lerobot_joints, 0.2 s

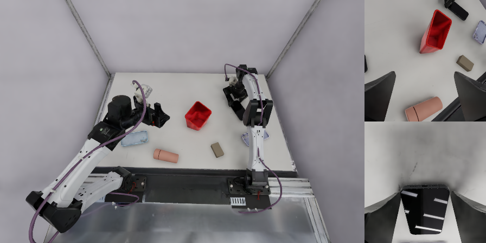R joints 0 154 148 -76 -4 -23, 509 -306 16, 14 6 -99, 39 -92 0, 79. L joints -28 52 54 -23 14 -15, 256 125 268, 70 -61 -38, -53 -79 31, 90. Camera -114 16 848, 49 2 -87, 2 -100 -1
{"right_j1.pos": 0.3, "right_j2.pos": 154.3, "right_j3.pos": 148.2, "right_j4.pos": -76.0, "right_j5.pos": -3.9, "right_j6.pos": -23.1, "right_grip.pos": 88, "left_j1.pos": -27.5, "left_j2.pos": 52.4, "left_j3.pos": 53.6, "left_j4.pos": -22.5, "left_j5.pos": 13.7, "left_j6.pos": -14.9, "left_grip.pos": 100}

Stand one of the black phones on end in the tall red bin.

{"right_j1.pos": 0.0, "right_j2.pos": 155.3, "right_j3.pos": 150.4, "right_j4.pos": -77.7, "right_j5.pos": -3.9, "right_j6.pos": -23.4, "right_grip.pos": 42, "left_j1.pos": -27.5, "left_j2.pos": 52.4, "left_j3.pos": 53.6, "left_j4.pos": -22.5, "left_j5.pos": 13.7, "left_j6.pos": -14.9, "left_grip.pos": 100}
